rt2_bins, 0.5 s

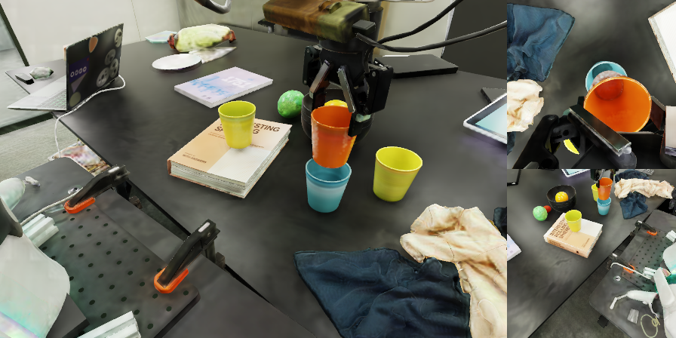R 459 -136 174, 0 0 -100, 31 95 0, 78. Camera 53 -320 401, 60 53 -59, 65 -76 -2

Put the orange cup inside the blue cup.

0 128 127 105 128 128 128 146
